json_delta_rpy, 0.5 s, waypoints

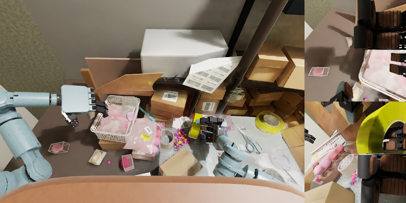R 469 -218 116, 32 95 -5, -31 15 94, 64, tips -74 -67 113, -89 -142 119, -66 -155 116, -14 -82 62, 5 -92 53. L 428 298 241, 13 46 -88, 68 -69 -25, 103, tips -78 61 116, -100 176 110, -76 189 107, -12 82 61, 8 92 53. Base. Camera 61 2 757, 66 1 -75, 1 -100 -1

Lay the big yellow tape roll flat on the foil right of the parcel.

{"right": {"position": {"x": -1.0, "y": -0.4, "z": -1.9}, "rotation": {"roll": -0.1, "pitch": 0.3, "yaw": -0.5}, "grip": 0.00, "thumb": {"thumb_x": 1.5, "thumb_y": -10.0, "thumb_z": -8.3}, "index": {"index_x": 9.0, "index_y": 18.2, "index_z": -2.9}, "middle": {"middle_x": 11.3, "middle_y": 25.0, "middle_z": -3.6}, "ring": {"ring_x": 0.0, "ring_y": 0.1, "ring_z": -0.1}}, "left": {"position": {"x": -0.1, "y": 0.1, "z": 0.1}, "thumb": {"thumb_x": 0.1, "thumb_y": 0.1, "thumb_z": -0.1}, "index": {"index_x": 0.1, "index_y": -0.2, "index_z": 0.1}, "middle": {"middle_x": 0.0, "middle_y": -0.1, "middle_z": 0.0}, "ring": {"ring_x": 0.0, "ring_y": 0.1, "ring_z": 0.1}}, "base": {"forward": -0.2, "left": -0.3, "turn_left": 0.0}}
